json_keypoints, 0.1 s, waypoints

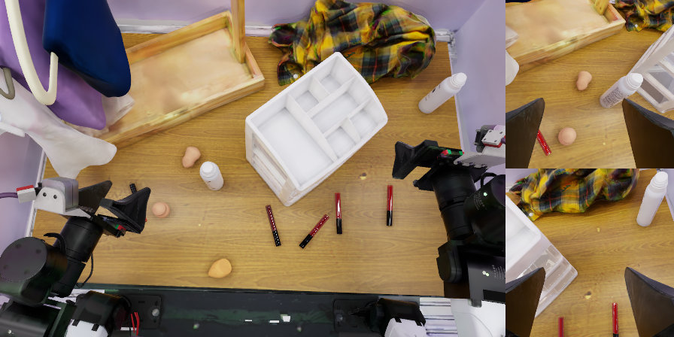R 338 -326 247, 94 -3 -33, -7 -99 -12, 86. L 252 235 231, 93 -25 -26, -18 -94 29, 86. Camera 146 -4 826, 24 0 -97, 2 -100 1
{"right": {"points": [224.3, -323.0, 286.7, 341.3, -273.9, 253.7, 333.8, -378.5, 240.6]}, "left": {"points": [139.6, 265.4, 261.8, 242.2, 185.2, 246.2, 260.9, 284.6, 215.7]}}

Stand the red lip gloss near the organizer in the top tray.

{"left": {"points": [138.3, 270.9, 253.7, 240.7, 196.8, 219.8, 252.3, 297.4, 195.1]}}
